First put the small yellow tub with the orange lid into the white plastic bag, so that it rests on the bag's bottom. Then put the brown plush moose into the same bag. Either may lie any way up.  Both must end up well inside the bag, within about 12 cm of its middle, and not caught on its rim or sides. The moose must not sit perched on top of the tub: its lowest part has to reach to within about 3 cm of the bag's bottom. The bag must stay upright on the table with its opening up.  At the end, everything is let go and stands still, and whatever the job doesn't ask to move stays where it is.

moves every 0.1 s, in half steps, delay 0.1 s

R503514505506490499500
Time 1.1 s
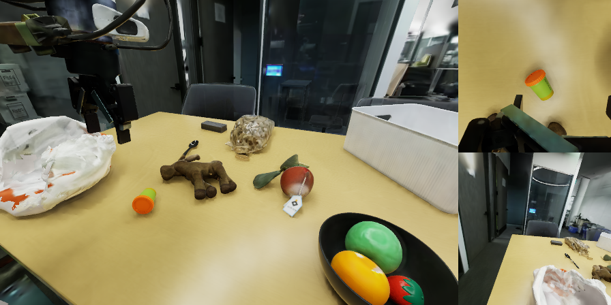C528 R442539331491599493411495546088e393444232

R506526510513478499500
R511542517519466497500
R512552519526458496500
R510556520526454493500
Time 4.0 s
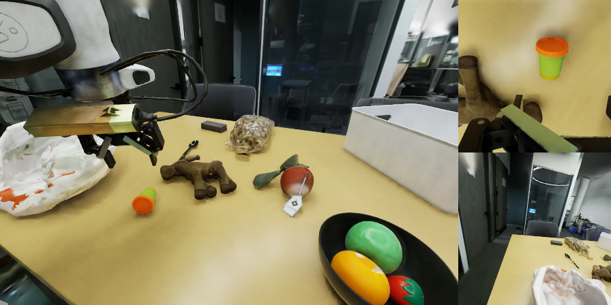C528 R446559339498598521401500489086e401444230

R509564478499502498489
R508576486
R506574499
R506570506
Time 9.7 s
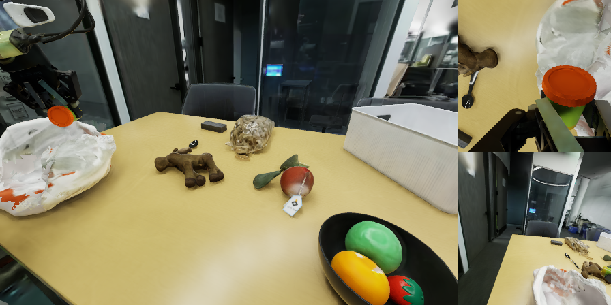C528 R404535359511596527402515484039e396447224

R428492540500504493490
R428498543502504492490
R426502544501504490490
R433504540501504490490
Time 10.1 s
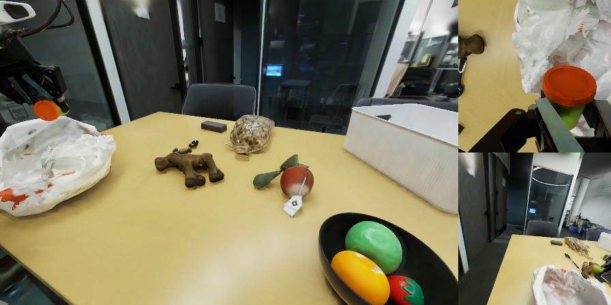C528 R391533364513595528403518484039e394445230

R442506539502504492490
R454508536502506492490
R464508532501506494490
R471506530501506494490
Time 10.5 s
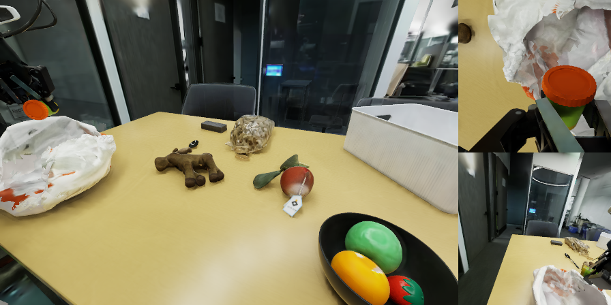C528 R382533368516595528404521483039e393443235

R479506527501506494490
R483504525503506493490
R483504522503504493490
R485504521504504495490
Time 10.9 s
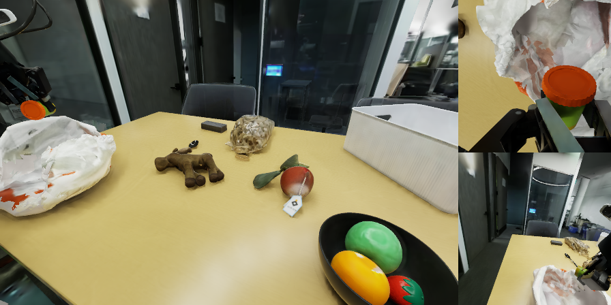C528 R378534370517594528404522483039e393442239

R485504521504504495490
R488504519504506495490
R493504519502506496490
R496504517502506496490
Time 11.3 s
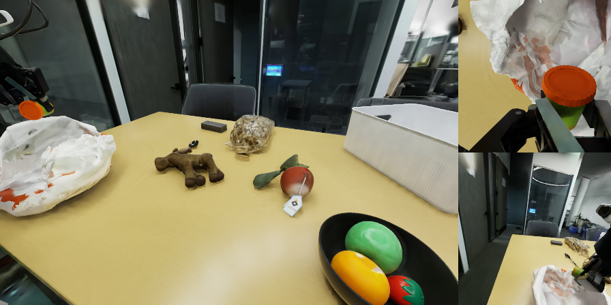C528 R376534371517594528404523483039e392442241

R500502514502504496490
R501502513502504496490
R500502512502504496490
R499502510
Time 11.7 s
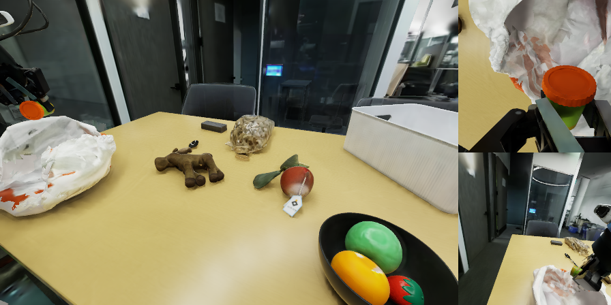C528 R375535372518594528404523484039e392442242

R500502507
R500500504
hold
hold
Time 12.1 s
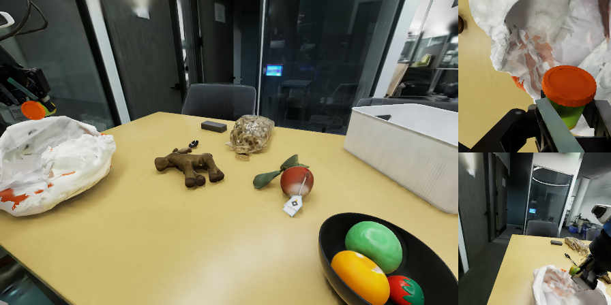C528 R375535373520594529404524485039e391441243

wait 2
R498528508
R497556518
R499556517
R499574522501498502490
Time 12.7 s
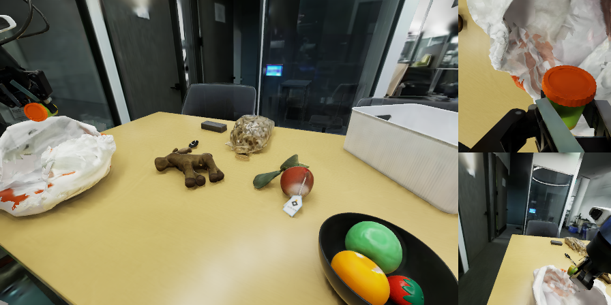C528 R375537374520594529404525485039e391441245

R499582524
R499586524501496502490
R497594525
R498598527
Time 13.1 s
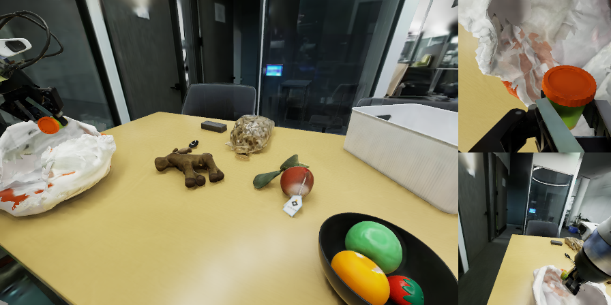C528 R375548378520593530405526484039e392440255

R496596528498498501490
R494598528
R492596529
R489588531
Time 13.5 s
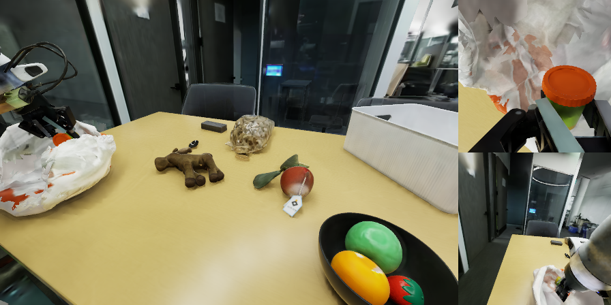C528 R377562382522593530405528484039e396440268

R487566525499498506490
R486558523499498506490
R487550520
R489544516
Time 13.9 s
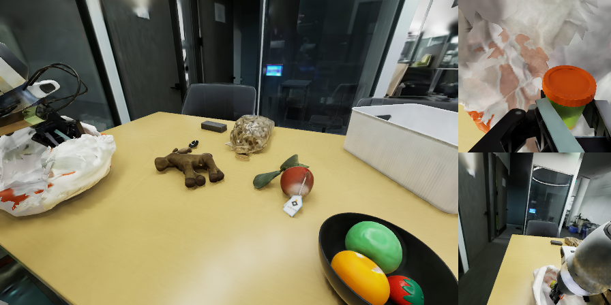C528 R377571385521593530405527483039e402442280

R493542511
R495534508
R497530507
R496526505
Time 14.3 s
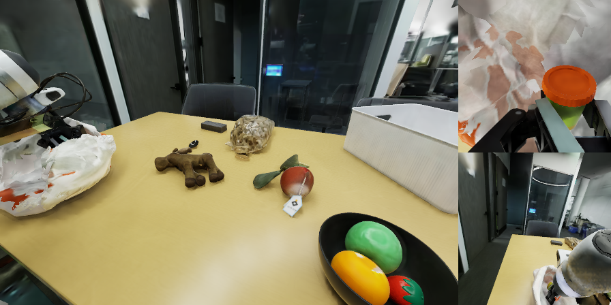C528 R376576387520593530405526483039e406445288

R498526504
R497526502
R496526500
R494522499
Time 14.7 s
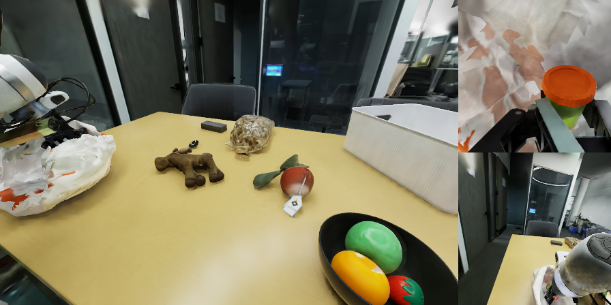C528 R376579389520593530405526483039e408446291

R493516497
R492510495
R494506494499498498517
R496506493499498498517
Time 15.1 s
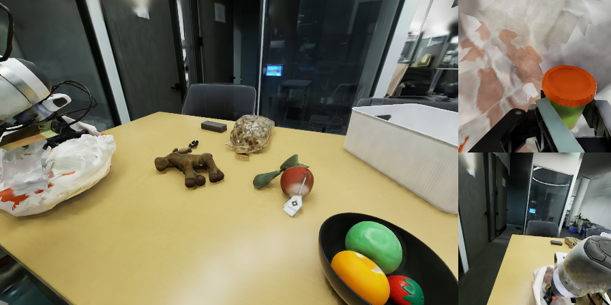C528 R376581389519594530405525483039e409447293

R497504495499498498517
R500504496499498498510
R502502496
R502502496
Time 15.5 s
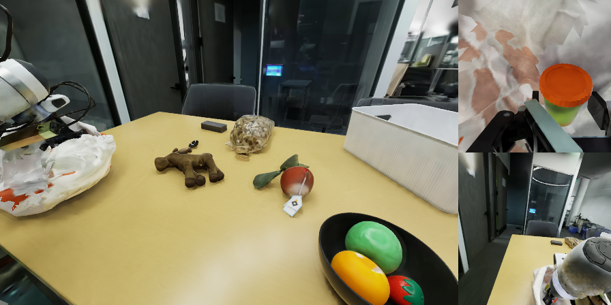C528 R375581389520593530405526482056e408447293

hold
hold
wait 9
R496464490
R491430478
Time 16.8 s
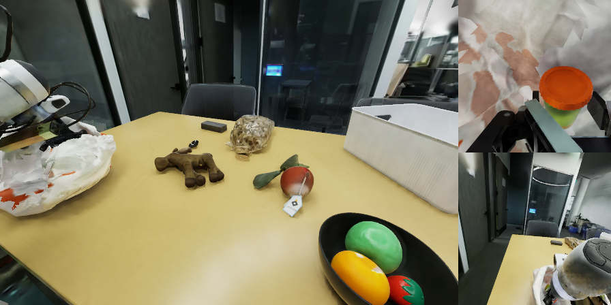C528 R375582388520594529405526482055e407447292

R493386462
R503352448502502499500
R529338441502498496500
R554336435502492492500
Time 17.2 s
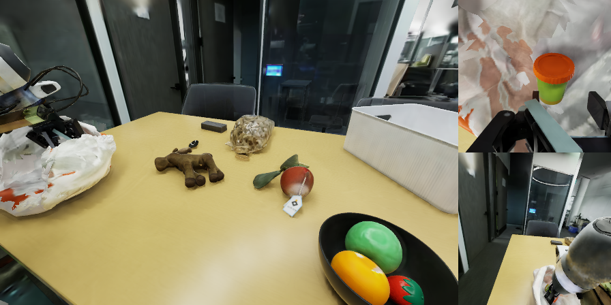C528 R372569386516595527404522481055e402443280

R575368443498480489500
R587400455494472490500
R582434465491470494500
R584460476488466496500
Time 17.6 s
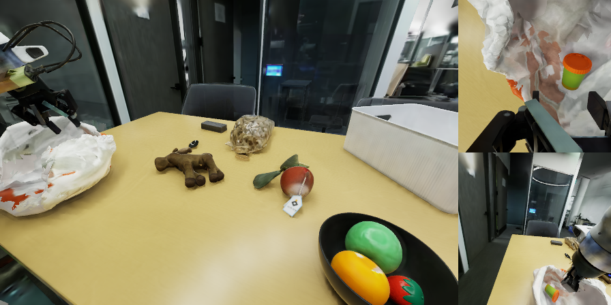C528 R382549380519594528408527471055e394440257

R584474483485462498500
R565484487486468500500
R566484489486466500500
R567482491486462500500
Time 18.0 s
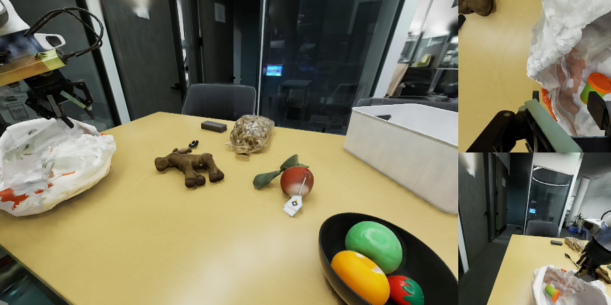C528 R394545379518595526415528456055e395440252

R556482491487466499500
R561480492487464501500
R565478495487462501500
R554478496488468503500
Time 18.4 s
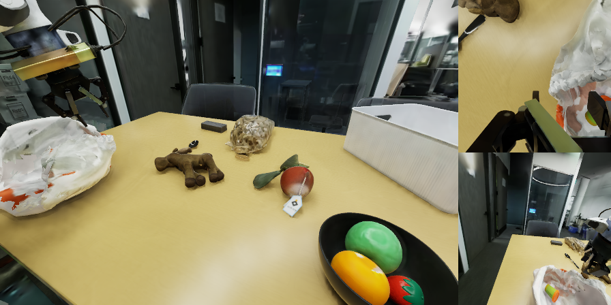C528 R405543378516596522425527440055e398439252

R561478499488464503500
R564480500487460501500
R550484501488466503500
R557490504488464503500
